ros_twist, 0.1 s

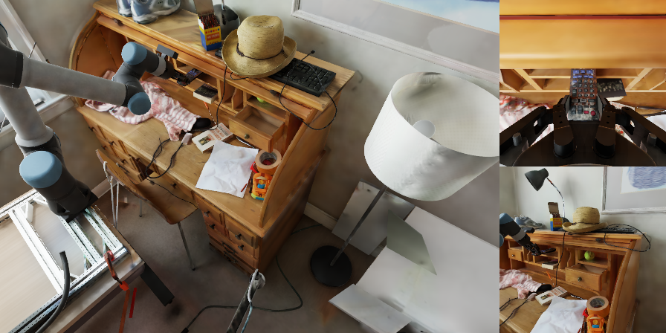R 636 -51 280, 67 0 -74, 0 -100 0, 46. Camera -41 -915 1024, 49 36 -79, 59 -80 0

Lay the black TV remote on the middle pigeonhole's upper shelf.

twist: {linear: {x: 0.025, y: 0.001, z: -0.044}, angular: {x: 0.00, y: 0.00, z: 0.00}}
gripper: {position: 0.005}
